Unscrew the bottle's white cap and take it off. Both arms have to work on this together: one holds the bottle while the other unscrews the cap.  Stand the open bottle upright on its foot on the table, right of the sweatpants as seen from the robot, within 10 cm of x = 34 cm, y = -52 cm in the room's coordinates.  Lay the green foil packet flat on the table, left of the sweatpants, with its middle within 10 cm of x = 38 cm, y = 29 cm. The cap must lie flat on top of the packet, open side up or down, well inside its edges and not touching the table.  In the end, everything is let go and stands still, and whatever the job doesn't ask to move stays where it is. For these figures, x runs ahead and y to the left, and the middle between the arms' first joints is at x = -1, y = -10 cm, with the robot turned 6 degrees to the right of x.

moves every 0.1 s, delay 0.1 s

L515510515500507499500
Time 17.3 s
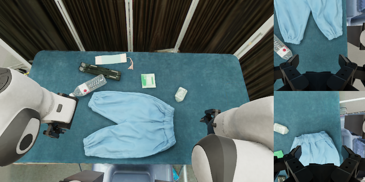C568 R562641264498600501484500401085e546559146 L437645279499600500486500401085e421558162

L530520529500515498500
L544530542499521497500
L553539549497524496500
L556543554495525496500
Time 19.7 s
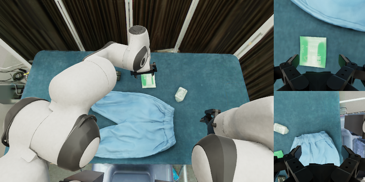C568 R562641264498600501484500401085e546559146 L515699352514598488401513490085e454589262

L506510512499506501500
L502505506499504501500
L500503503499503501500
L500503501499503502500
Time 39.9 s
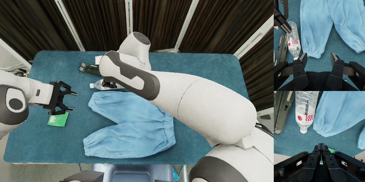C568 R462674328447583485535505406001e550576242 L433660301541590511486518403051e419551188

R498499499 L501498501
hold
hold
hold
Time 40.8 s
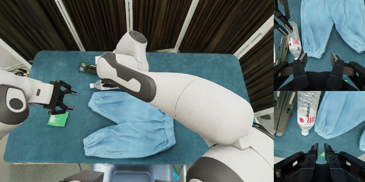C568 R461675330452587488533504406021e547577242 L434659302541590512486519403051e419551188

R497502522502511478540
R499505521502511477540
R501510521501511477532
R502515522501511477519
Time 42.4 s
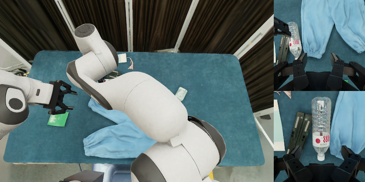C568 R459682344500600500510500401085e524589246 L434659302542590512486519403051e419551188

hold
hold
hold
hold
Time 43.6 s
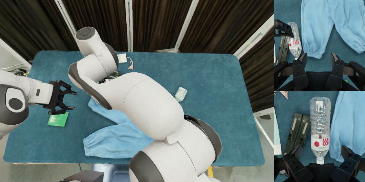C568 R460688343501600499510499401085e523592248 L434659302542590512486519403051e419551188

R498543502
R498537502
R499530502
R499524503
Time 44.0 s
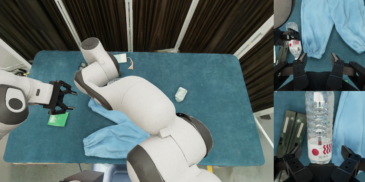C568 R459701343501600498510498401085e522597250 L434659302542590512486519403051e419551188

R499519503
R499516503
R499513504
R499511504
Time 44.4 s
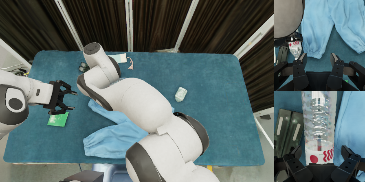C568 R459708343501600498510498401085e521600252 L434659302542590512486519403051e419551188

R499510504
R498510504
R498509504
R498509505
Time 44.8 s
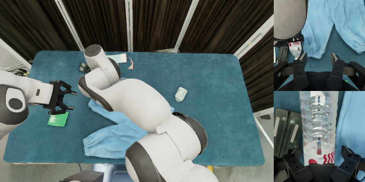C568 R460711342501600498510498401085e521602252 L434659302542590512486519403051e419551188

R498506505
R499504505
R499502505502501501460
R499501505502501501460
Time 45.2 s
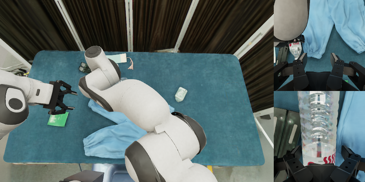C568 R460712342501600498510498401085e521603252 L434659302542590512486519403051e419551188

R498500505502500501460
R498501504502500501460
R499501503502500501460
R499501502501500501460
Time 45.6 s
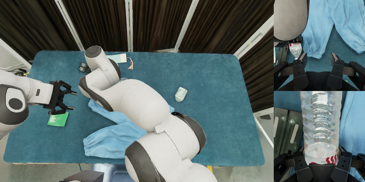C568 R459712343501600499509499400060e521603252 L434659302542590512486519403051e419551188

R500500501501500500460
hold
hold
hold
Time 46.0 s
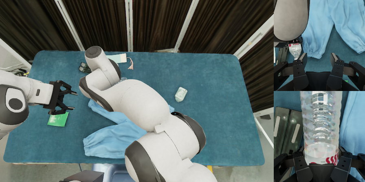C568 R459712344500600500509500400060e521603252 L434659302542590511486519403051e419551188

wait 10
R501476498
R502453497
R506436492499500507490
R511426484497500514490
R518428474495499521490
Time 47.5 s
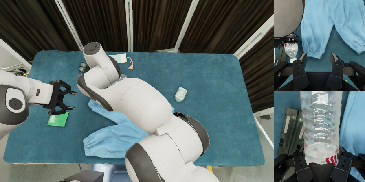C568 R459706346499600503509503400060e521600251 L434659302542590512486519403051e419551188

R524433468494498526490
R530444462495497528490
R532452458495497528490
R534463452496497528490 L514487506500501496500
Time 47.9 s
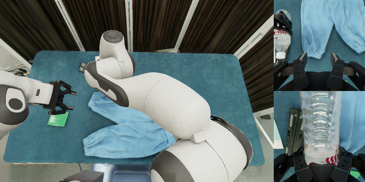C568 R464684341474596499508501400060e536582245 L434659302542590512486519403051e419551188

R534470449497498528490 L528474511499501492500
R537479446498498528490 L541461517499502489500
R540484445498498527490 L548453522499503488500
R538488449499499524490 L552454524499503487500
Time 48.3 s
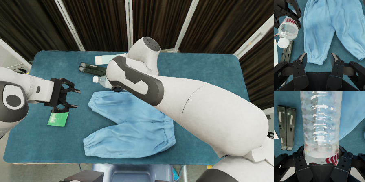C568 R472676330450586495508499400060e550571237 L439655302547587511486520403051e419551187

R534489454500499522490 L554458525498503486500
R524489463500499517490 L550480521497502487500
R514488470500498514490 L545501519497502489500
R504487481501498510490 L535516517496502492500
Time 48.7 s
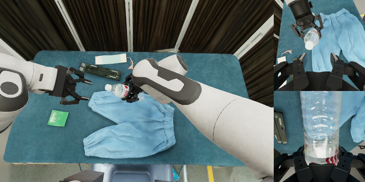C568 R486676317431572493507498400060e561565229 L456641307561578510487523403051e418551188

R497486489502498507490 L526523516497502494500
R493486493502498505490 L514520517498502497500
R492486495502498504490 L506514517
R493486496502498504490 L502508517
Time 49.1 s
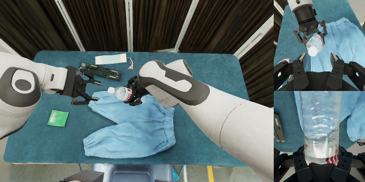C568 R487676314428569493508498400060e563565227 L464644307567574507487520403051e419551193

R494486496502498504490 L502505516
R497488497502498503490 L502505515
R499492498 L502506513
R501497499 L501507509
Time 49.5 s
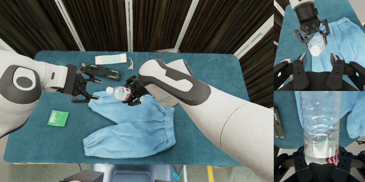C568 R485673313426567493509500400060e562564226 L464644309567573507487521403051e419550195

L501506506
L500504502
hold
L499498498
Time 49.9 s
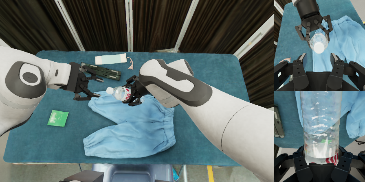C568 R486673313426567493510500400060e562563225 L465646312567574506486520403051e421550199

L500496497
L500496497
L500496497
L500497497
L500497497
L500497497
L500497497
L500498497
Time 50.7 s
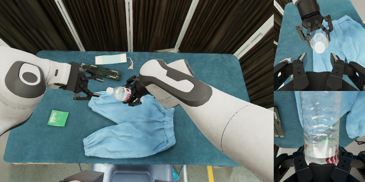C568 R486673313426567493510500400060e562563225 L465646312567574506486520403051e421550199

L500500496
L500502496
L500503496
L500502497
